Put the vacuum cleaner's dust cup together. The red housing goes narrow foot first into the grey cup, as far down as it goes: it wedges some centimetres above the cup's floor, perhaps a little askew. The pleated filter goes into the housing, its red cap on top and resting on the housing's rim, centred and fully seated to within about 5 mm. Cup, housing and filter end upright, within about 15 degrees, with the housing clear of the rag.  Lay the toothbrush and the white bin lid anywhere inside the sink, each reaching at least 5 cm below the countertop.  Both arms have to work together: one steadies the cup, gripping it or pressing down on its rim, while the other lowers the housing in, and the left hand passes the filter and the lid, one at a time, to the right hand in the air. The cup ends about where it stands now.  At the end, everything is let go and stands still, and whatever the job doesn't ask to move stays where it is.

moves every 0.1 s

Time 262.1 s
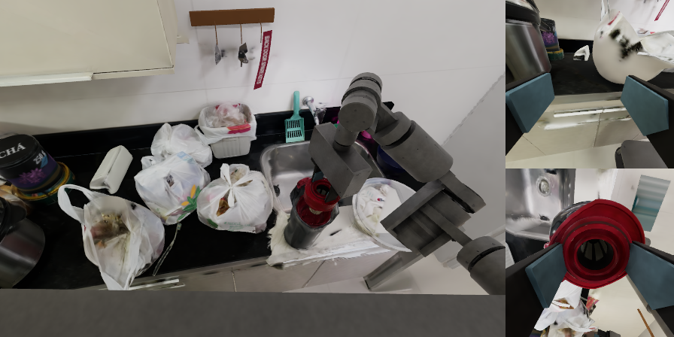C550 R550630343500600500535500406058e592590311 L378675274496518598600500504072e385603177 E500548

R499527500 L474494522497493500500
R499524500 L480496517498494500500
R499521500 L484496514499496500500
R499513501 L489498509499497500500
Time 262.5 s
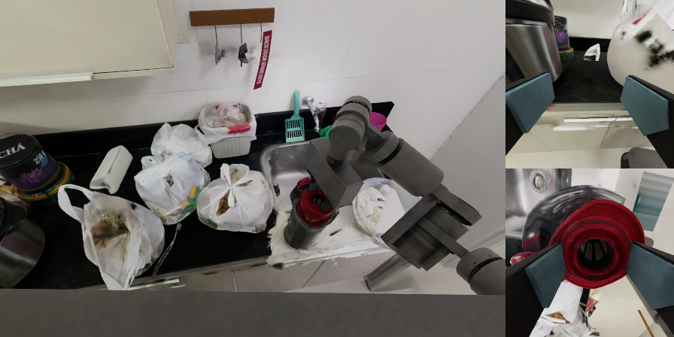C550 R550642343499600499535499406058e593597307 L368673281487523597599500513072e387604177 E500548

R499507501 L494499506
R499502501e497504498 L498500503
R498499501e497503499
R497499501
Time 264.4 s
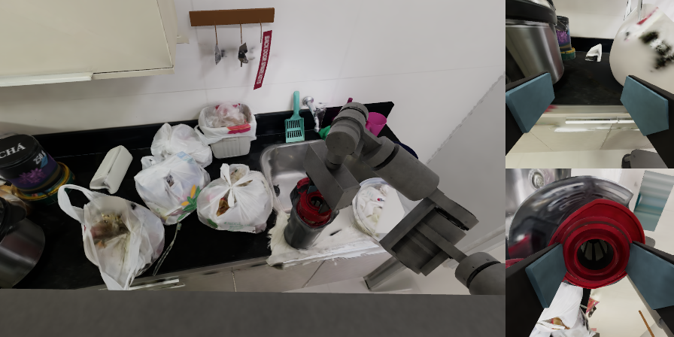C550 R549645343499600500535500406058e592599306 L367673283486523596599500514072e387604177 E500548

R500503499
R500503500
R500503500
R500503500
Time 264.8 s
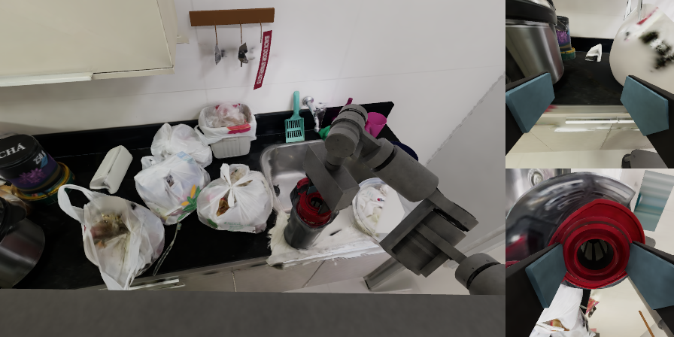C550 R549645343499600500535500406058e592599306 L367673283486523596599500514072e387604177 E500548

R500503500
R500500500
R500500500
hold
hold
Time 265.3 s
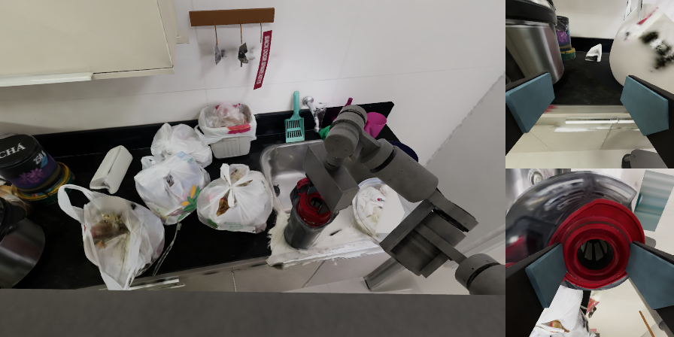C550 R549646344499600500535500406058e592599306 L367673283486523596599500514072e387604177 E500548

R500501500500500500514
R500500500500500500511
hold
hold
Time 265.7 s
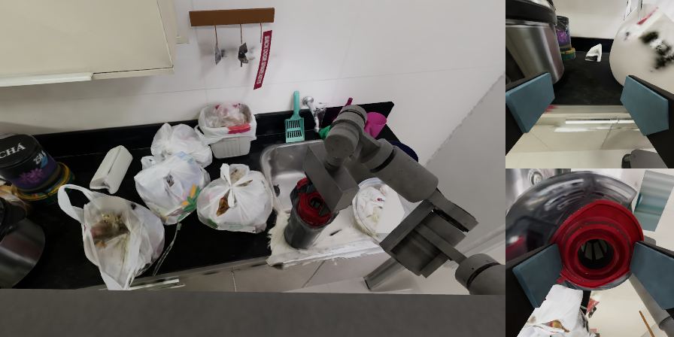C550 R549646344499600500535500406070e592599306 L367673283486523596599500514072e387604177 E500548

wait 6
R500496500
R500492500
R500482500
R499473500
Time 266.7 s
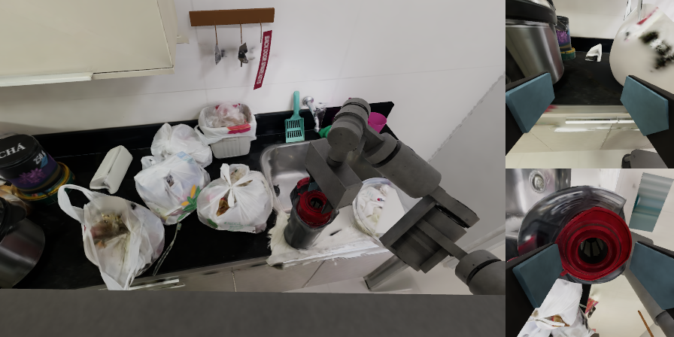C550 R550641343500600499535499406070e591597307 L367673283486523596599500514072e387604177 E500548

R493472494501508500500
R488474488501515500500
R483481482500520500500
R479486477500525500500
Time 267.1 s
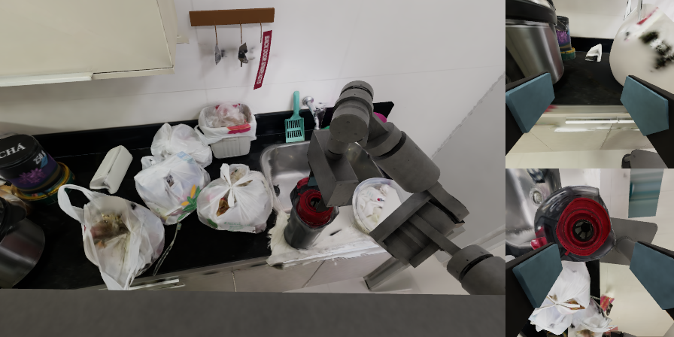C550 R544630337501600500508500400070e585594308 L367673283486523596599500514072e387604177 E500548

R477488476500525500500
R476489477500525500500
R476490479500510502500
R476491480499494504500
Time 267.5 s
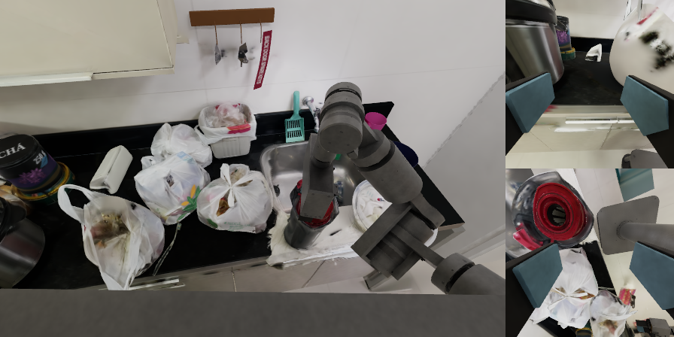C550 R534625328499600500484500401070e575595305 L367673283486523596599500514072e387604177 E500548

R477492483499483505500e500490505
R476493485500476505500e505487509
R481493489501478504500
R482494489500480504500
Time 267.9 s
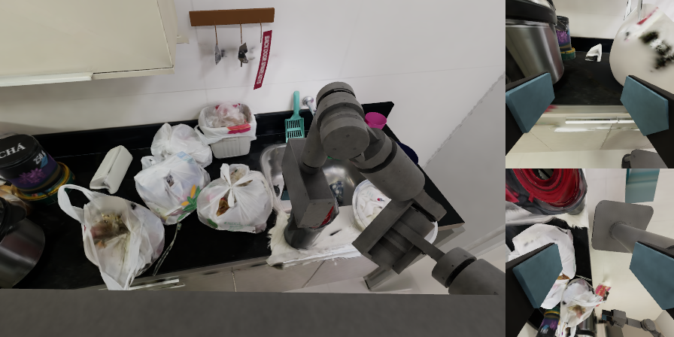C550 R525622321492600497517499401070e574592306 L367673283486523596599500514072e387604177 E500548

R484496490499483503500
R486496492500485503500
R489497493500488503500e501492504
R491498495500491502500e502492505
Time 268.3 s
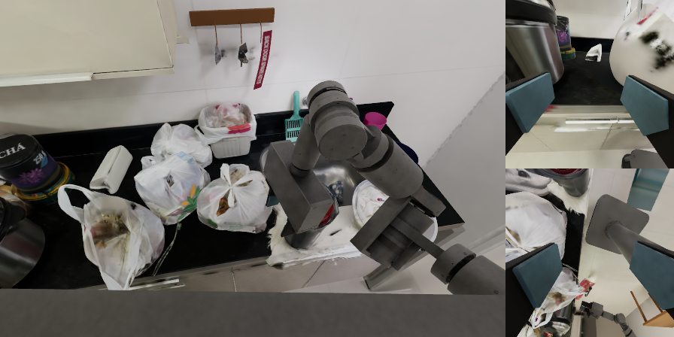C550 R519621317488599494538499408070e573589307 L367673283486523596599500514072e387604177 E500548

R495499498500495501500
R497499498500497500500
hold
hold
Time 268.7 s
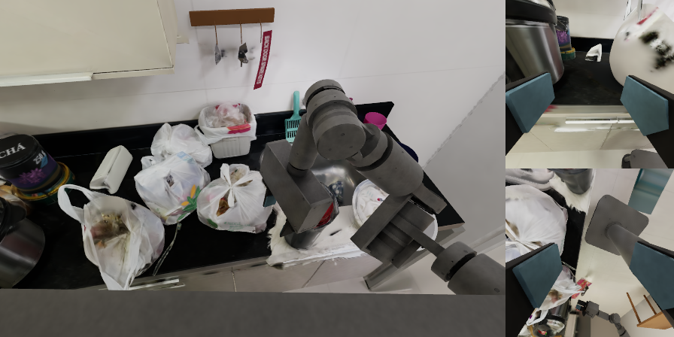C550 R518620317488599494542500409070e573588307 L367673283486523596599500514072e387605177 E500548

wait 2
R500508500e500508500 L500507500e500507500
R500515500e501515500 L500514500e500514499
R500517499e500518502 L500516500e500518497
R500518500e500519502 L500518500e500519497
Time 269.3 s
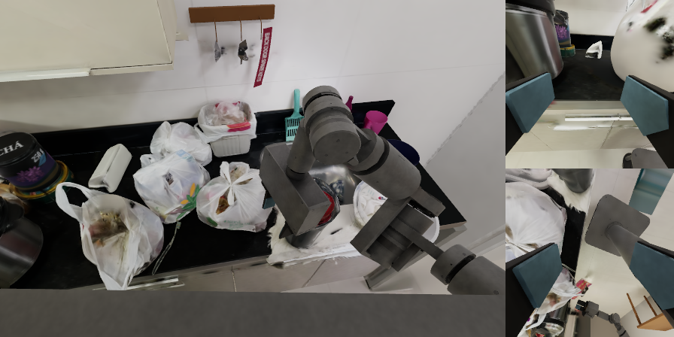C550 R514621314488599494542500409070e569588304 L363673280486523596599500514072e384604176 E500548

R500516500e500519503 L500517500e499519495
R500518500e499521503 L500518500e499520495
R500518500e500520502 L500518500e499519497
R500517499e500519503 L500516500e499519495
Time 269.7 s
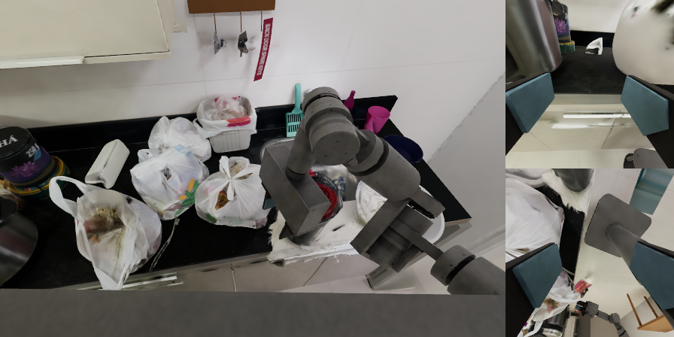C551 R520624312488599494542500409070e575591301 L369676279487523597599500513072e389607175 E500548

R500512500e500515503 L500512500e499515495
R500506501e500508502 L500506500e499508496
R500503500e500505502 L500503500e499505496
R500503499e500505503 L500503500e499505496
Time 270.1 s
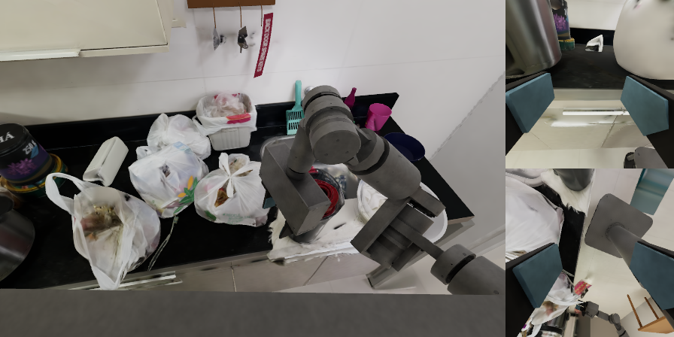C551 R516621311488599494542500409070e571588301 L364674278487523596599500513072e385605174 E500548

R500503500e500505503 L500503500e499505495
R500503500e500505503 L500503500e499505495
R500503500e500506504 L500503500e499506494
R500503500e500506504 L500502500e499506494
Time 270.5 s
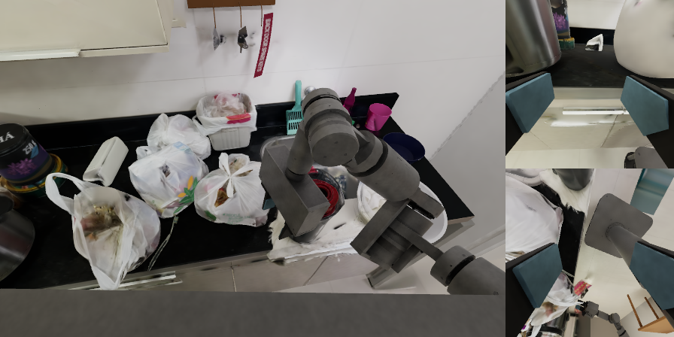C551 R515622311488599494542500409070e571589301 L364675278487523596599500513072e385605174 E500548

R500503500e500506504 L500503500e498506493
R500504501e500506502 L500505500e499506497
R500503500e500505501 L500503500e499504497
R500503500e500505502 L500502500e499504497
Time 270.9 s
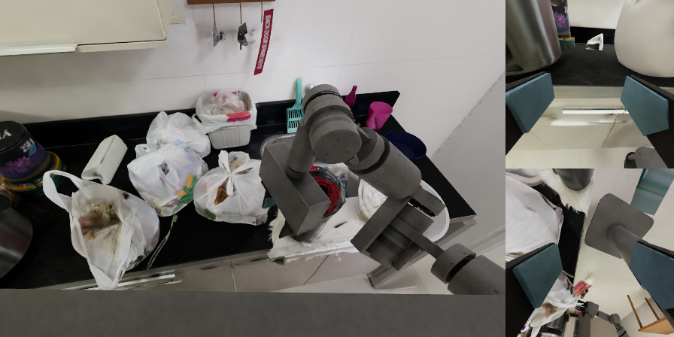C550 R515620316488599495542500409070e570587306 L364672282487523596599500514072e384603178 E500548

R500503500e500505502 L500503500e499505496
R500503500e500505503 L500503500e499505496
R500503500e500505503 L500503500e499505495
Re500504503 L500502500e499505495
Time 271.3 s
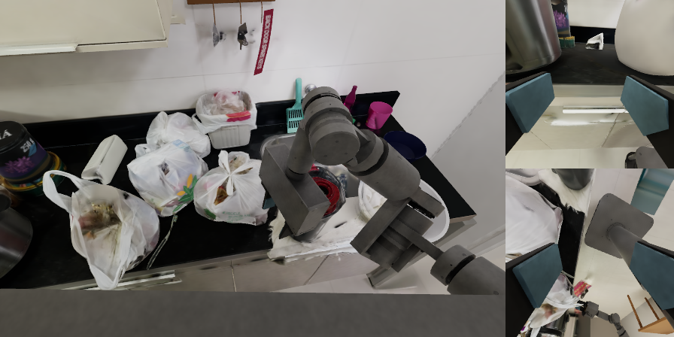C550 R515620316488599494542500409070e570588305 L364673282487523596599500514072e384604178 E500548

Re500504504 Le499504494
Re500503504 Le499504494
Re500504504 Le499503494
Re500504504 Le498503494
Le499503494
Le499504494
Le499503494
Le499503494
L500498504500500500494
L499495508500500500494
L497489517501499501489
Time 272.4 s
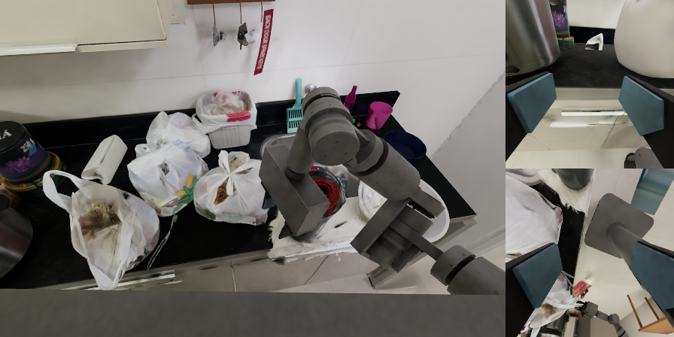C550 R515620316488599494542500409070e570588305 L364672285487523596599500514065e385604179 E500548

L496484525502499501489
L494478534503499500491
L493474542504499501494
L492477548503499501500
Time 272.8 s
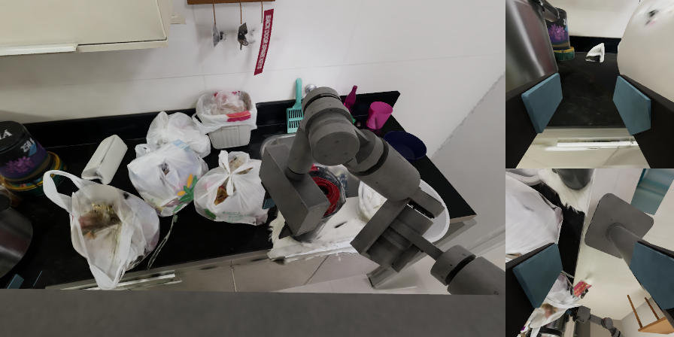C550 R515620316488599494542500409070e570588305 L361663301485519597599500515055e387610183 E500548

L490482552
L489488554501498500500
L490494555e512534542
L490495556
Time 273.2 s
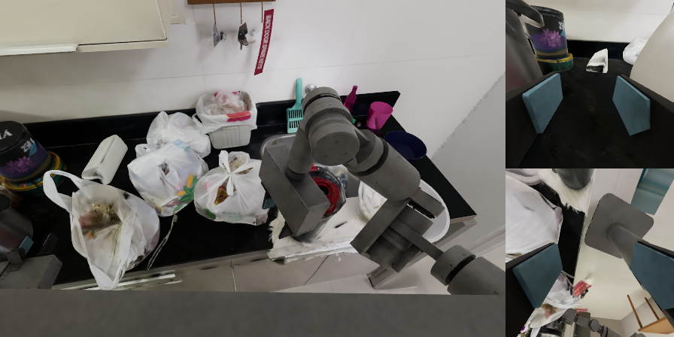C550 R515620316488599494542500409070e570588305 L357659324484519597599500517055e390622198 E500548

L491498556501501500500
L492499557502503500500
L493499557502503501500
L494500557502503501500
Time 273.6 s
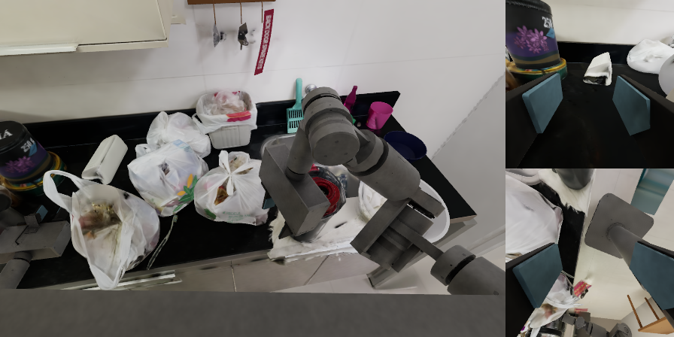C550 R515620316488599494542500409070e570588305 L354659348487518598599500513055e384629220 E500548

L495499557503503500500
L498498557502506500500
L502498557500509500500
L504498551500509501500
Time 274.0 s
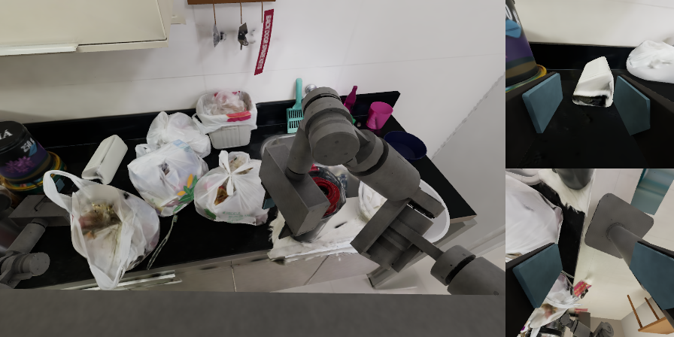C550 R515620316488599494542500409070e570588305 L354659373497516599600500503055e371627242 E500548

L506497546501508501500
L508499542500508501500
L509498538500508501500
L509497534500507500500
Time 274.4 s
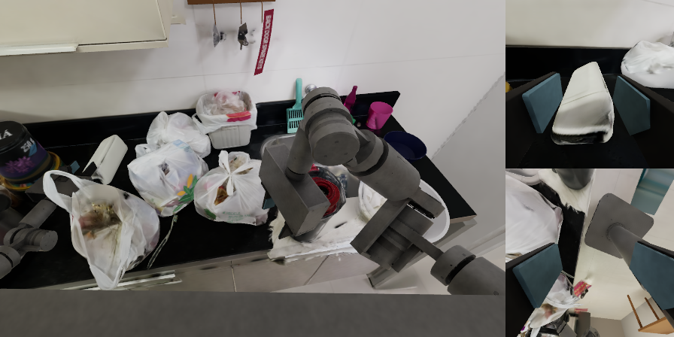C550 R515620316488599494542500409070e570588305 L358659390509516598600500491055e361619262 E500548

L510498532500506500500
L509498526500505501500
L507498521500504501500
L504500514
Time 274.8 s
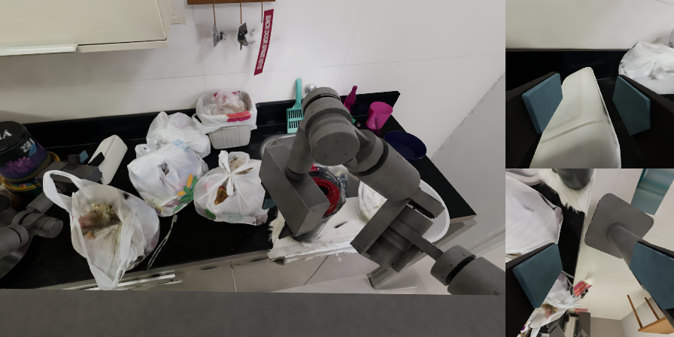C550 R515620316488599494542500409070e570588305 L361658400515516598599500485055e361612277 E500548

L502499509500501500500
L502500504
hold
hold
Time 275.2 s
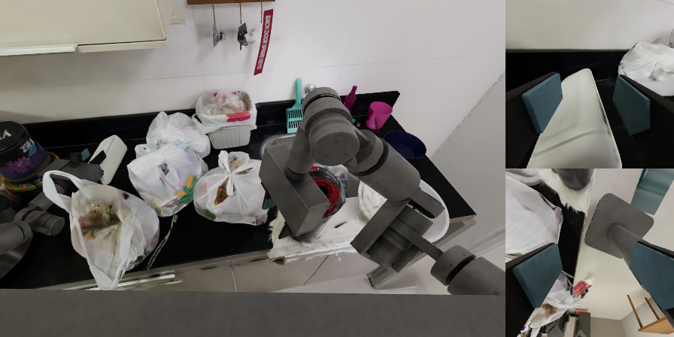C550 R515620316488599494542500409070e570588305 L361658402515516598599500484055e362611280 E500548

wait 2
L500501500
L500502500
L500503500
L500503500499500500500
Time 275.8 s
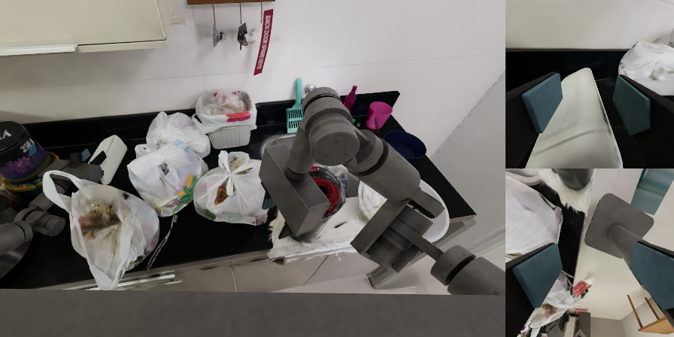C550 R515620316488599494542500409070e570588305 L361659402516516597599500484055e363611280 E500548

L500503500
L500503500
L500503500
L500503500
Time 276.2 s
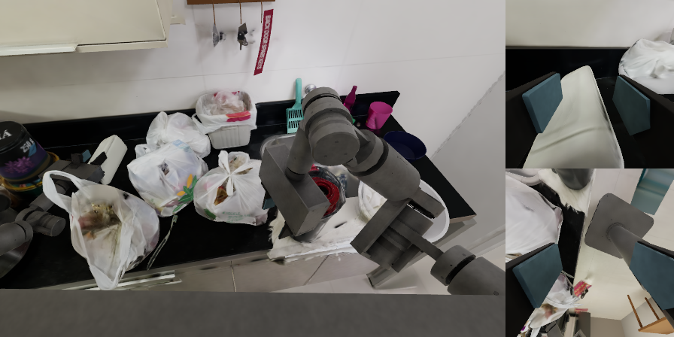C550 R515620316488599494542500409070e570588305 L361660402515517597599500484055e363611281 E500548

L500503500499500501500
L500503500
L500503500
L500503500
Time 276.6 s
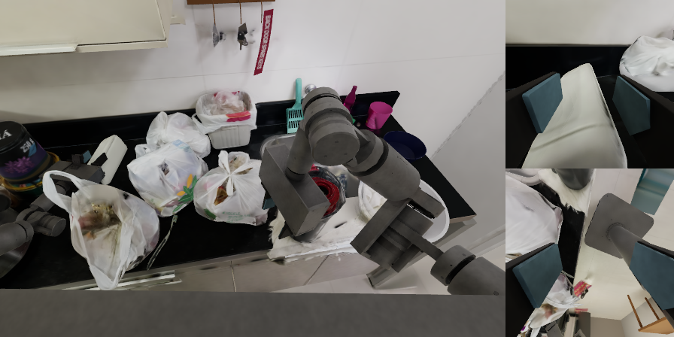C550 R515620316488599494542500409070e570588305 L361661402515518597599501484055e364611281 E500548

L500503500
L500504500499500500500
L500503500
L500503500
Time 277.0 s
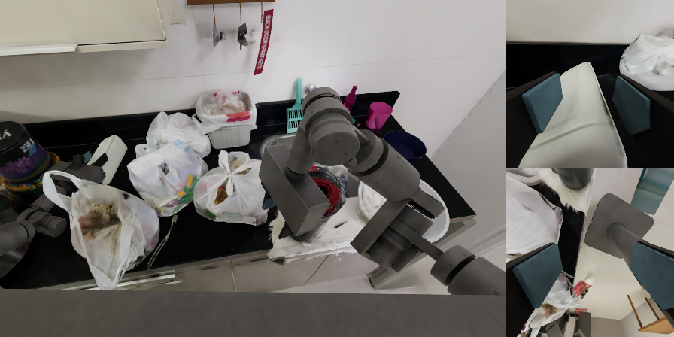C550 R515620316488599494542500409070e570588305 L361662402515518597599501484055e364611282 E500548

L500503500
L500503500
L500503500499500500500
L500503500
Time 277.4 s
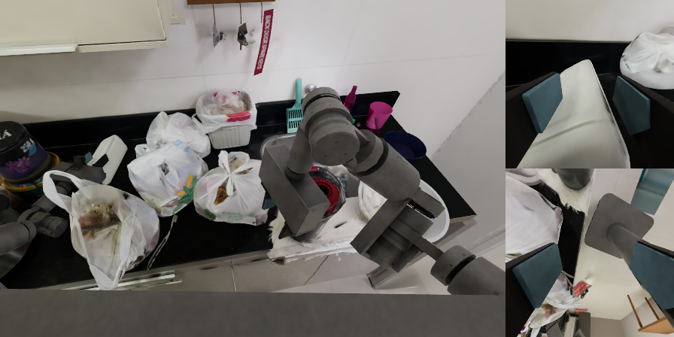C550 R515620316488599494542500409070e570588305 L361663402515519597599500484055e365611283 E500548

L500503499
L500503500
L500503500499500500500
L500503500
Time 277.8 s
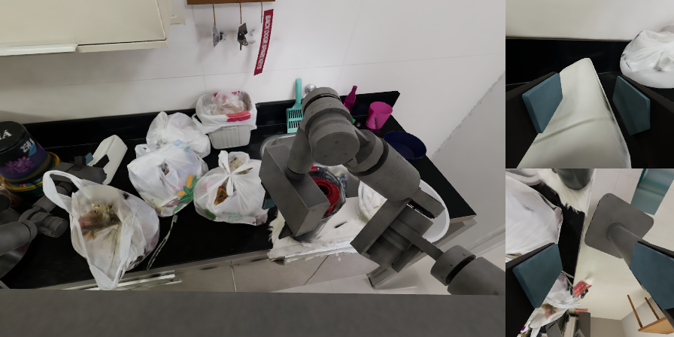C550 R515620316488599494542500409070e570588305 L362664402515520597599500484055e365610284 E500548

L500503500
L500503500
L501503500
L500503500499500500500
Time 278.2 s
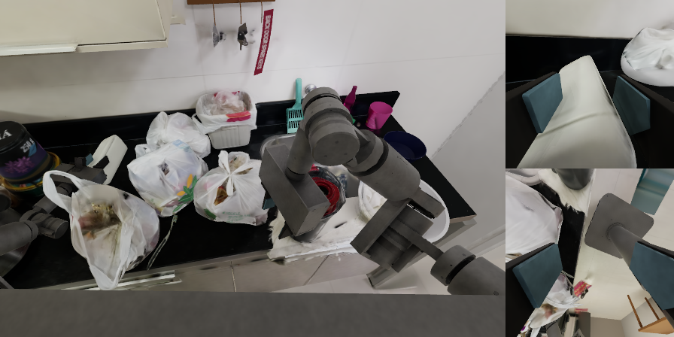C550 R515620316488599494542500409070e570588305 L361665401515520597599500484055e366610285 E500548

L500503500
L500502500
L500503500
L500503500
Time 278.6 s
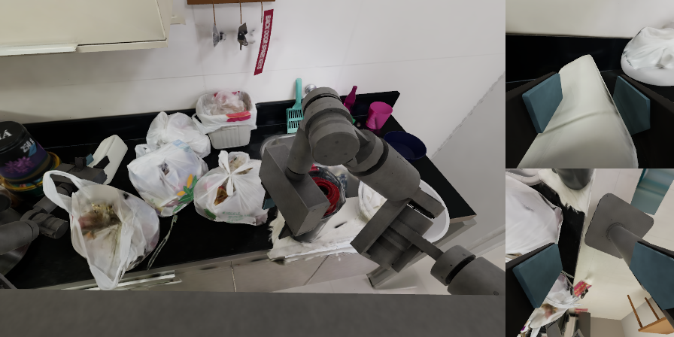C550 R515620316488599494542500409070e570588305 L361665402515520597599500484055e367610286 E500548

L500503500
L500503500e501501500
L500503500e501501501
L500500500
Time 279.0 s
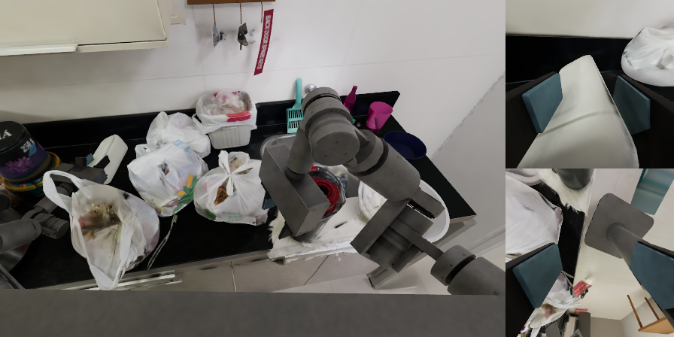C550 R515620316488599494542500409070e570588305 L361666402515520597599500484055e369609288 E500548

hold
hold
hold
hold
L500503499500500500495
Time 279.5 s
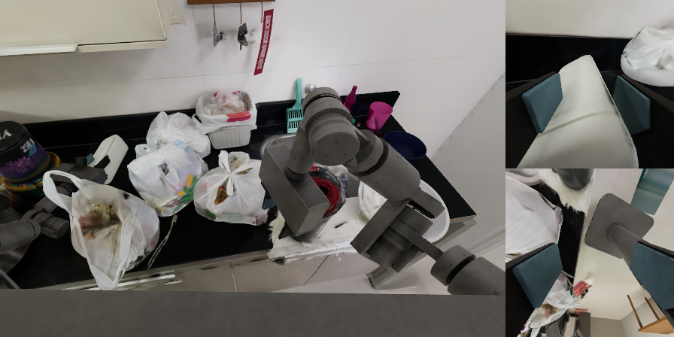C550 R515620316488599494542500409070e570588305 L361665402515520597599500484054e368610287 E500548

L500504498500500500495
L500502498500500500495
L500501497500500500495
L498502494
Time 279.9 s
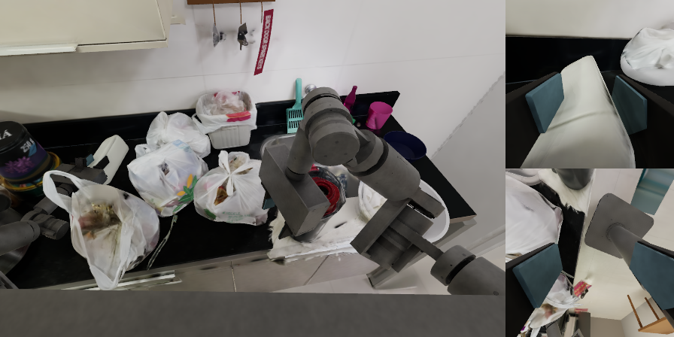C550 R515620316488599494542500409070e570588305 L361665401516519597599501484051e367611284 E500548

L497502491499498500507
L495502482499496500500
L492502473499495499500
L491503469499494499500
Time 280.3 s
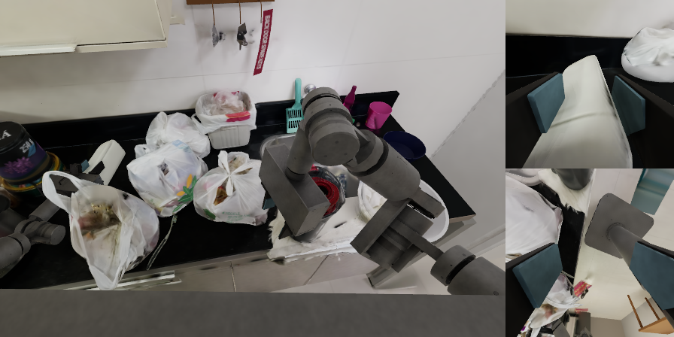C550 R515620316488599494542500409070e570588305 L359665393510520597599501490050e362616270 E500548

L491503468499494500500
L492502469499495500500
L493502469500495499500
L494503468500494499500
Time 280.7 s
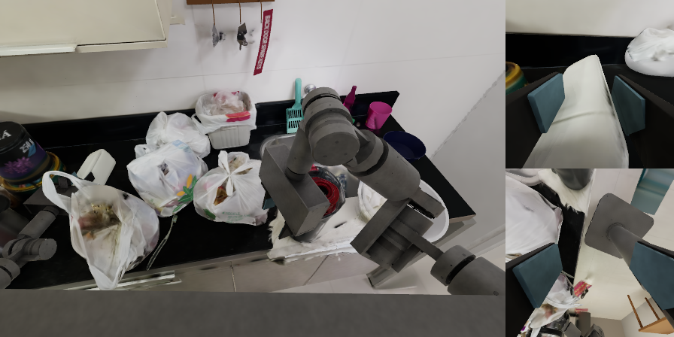C550 R515620316488599494542500409070e570588305 L356665380502521598600501498050e365623252 E500548

L495503468499494500500
L496503468500495499500
L498503468500496499500
L500503468499497500500
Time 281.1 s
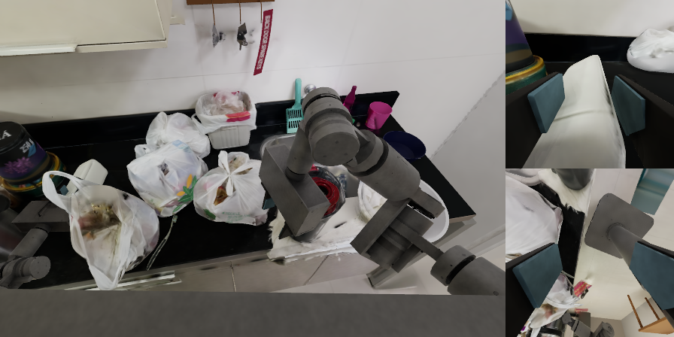C550 R515620316488599494542500409070e570588305 L354665366495521598600501505050e373628237 E500548

L500502468500497500500
L500502468500496499500
L500504468499496499500
L501502469500496500500
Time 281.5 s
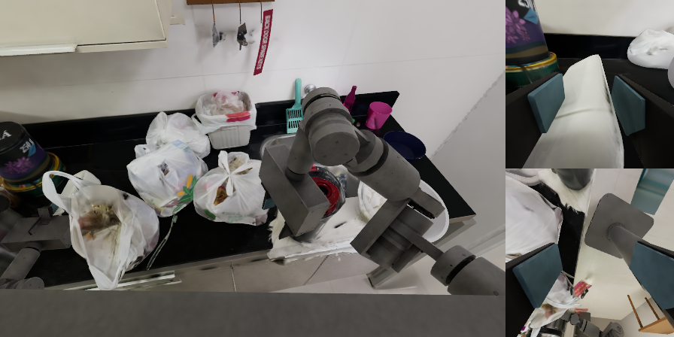C550 R515620316488599494542500409070e570588305 L354665353490520597599501510050e379629224 E500548

L502503468500496500500
L502503468499497499500
L503503468499497499500
L504503469
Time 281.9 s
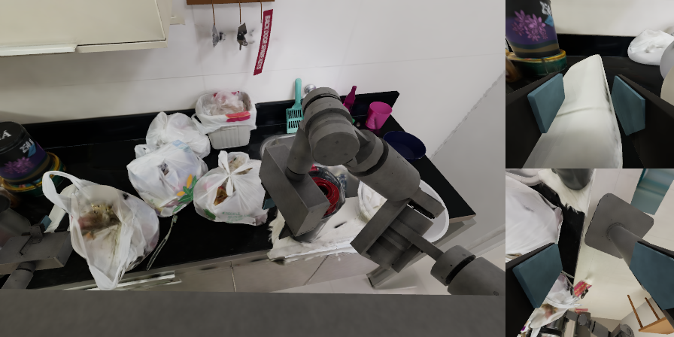C550 R515620316488599494542500409070e570588305 L355665339485520597599501515050e386628213 E500548

L504503469500498499500
L504503468
L505503468499498500500
L506504468e510490476
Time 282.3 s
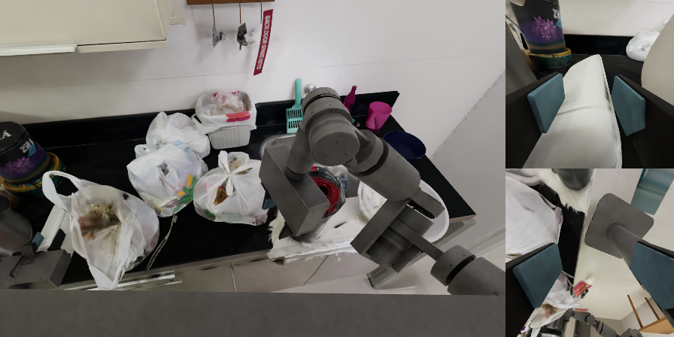C550 R515620316488599494542500409070e570588305 L357665326483520596598502517050e389624201 E500548

L505503469
L505503469
L506503469
L506503468
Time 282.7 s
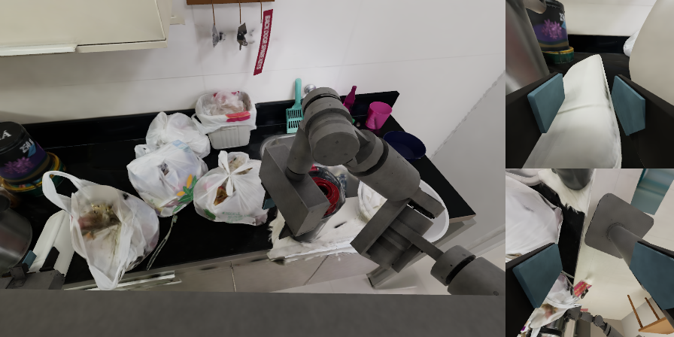C550 R515620316488599494542500409070e570588305 L359665313482520596598502517050e390618191 E500548

L506503468
L505504473
L504503477
L503503484
